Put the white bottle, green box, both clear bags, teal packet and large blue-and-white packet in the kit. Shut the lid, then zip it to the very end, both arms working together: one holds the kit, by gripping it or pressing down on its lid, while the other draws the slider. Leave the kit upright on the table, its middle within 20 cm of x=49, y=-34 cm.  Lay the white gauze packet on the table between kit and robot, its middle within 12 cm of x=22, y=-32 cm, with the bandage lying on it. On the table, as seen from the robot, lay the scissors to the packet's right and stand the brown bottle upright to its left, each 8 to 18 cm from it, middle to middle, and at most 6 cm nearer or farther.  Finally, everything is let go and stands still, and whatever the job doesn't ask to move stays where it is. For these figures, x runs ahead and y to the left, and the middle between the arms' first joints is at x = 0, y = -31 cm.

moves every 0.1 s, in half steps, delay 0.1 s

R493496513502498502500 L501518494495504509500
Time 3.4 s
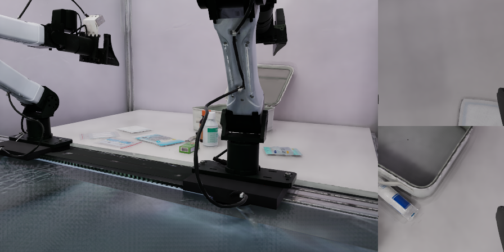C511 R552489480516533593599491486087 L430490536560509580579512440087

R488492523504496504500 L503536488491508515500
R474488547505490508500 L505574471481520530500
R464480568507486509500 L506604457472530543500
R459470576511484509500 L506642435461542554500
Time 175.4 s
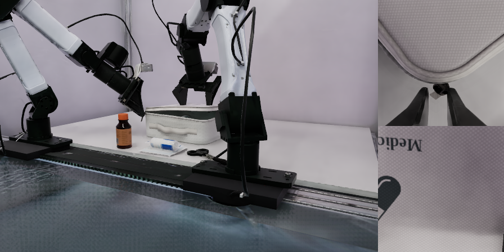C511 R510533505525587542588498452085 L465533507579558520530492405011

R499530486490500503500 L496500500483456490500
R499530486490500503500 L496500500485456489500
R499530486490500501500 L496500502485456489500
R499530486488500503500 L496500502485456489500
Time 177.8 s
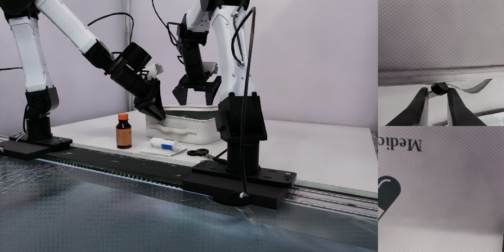C511 R510533505525587542588498452085 L482533495566555551573466441011

R499530486488500503500 L515498491498500502500
R499530486488500503500 L511498493
R499530486488500501500 L506498497
R499530486488500503500 L504498498
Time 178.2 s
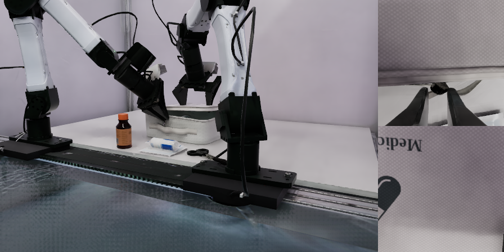C511 R510533505525587542588498452085 L484533493566555551574466442011

R499530486490500503500 L504498498
R499530486488500503500
R499530486488500503500
R499530486488500503500
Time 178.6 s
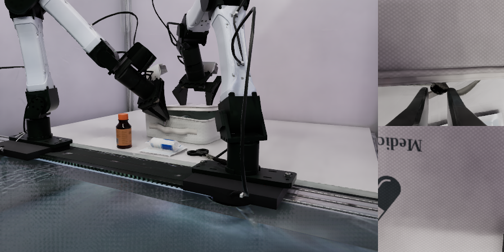C511 R510533505525587542588498452085 L485533493566555551574466442011

R499530486490500503500
R499530486490500503500
R499530486488500501500
R499530486488500503500
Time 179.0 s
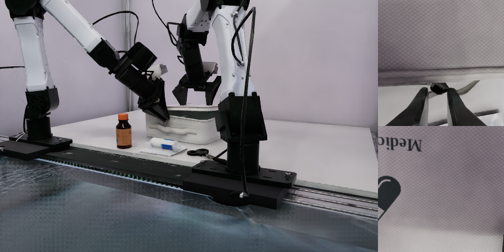C511 R510533505525587542588498452085 L485533493565556551574467442011

R499530486488500503500
R499530486488500503500
R499530486488500503500
R499518492494500501500 L500498502500500498540
R500508500500500500500 L500498502500500498540
R500500500 L498496504502498498540
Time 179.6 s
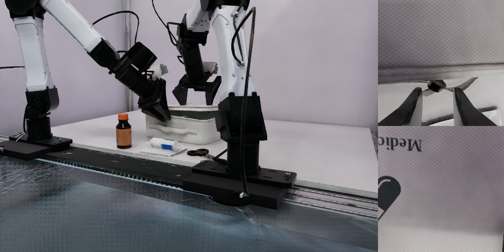C511 R510533505525587542588498452085 L485533492566557549573466441034

R500494500 L499496506504496500537
R500486500 L488496499504496500533
R500478500 L479494494504494502519
R507470491498500500500 L459492488502506516500
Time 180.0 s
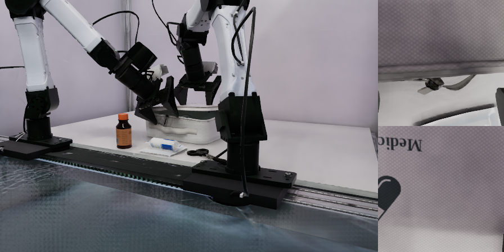C511 R510533505525587542588498452085 L485534491566557548573466441085

R517462484496498500500 L439488488499516528500
R526442479504502500500 L424468507495526537500
R536422475510506499500 L419450518492534543500
R515420442524508496500 L421436534491540549500
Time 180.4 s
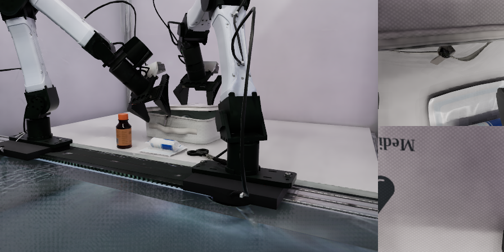C511 R512532504526588541587497452085 L479530490564564542571471436085

R487422411536508495500 L417438532489548553500
R463436385543508492500 L437452538488554559500
R443438387552508493500 L456466546486558564500
R437442406560510494500 L491488551486554564500
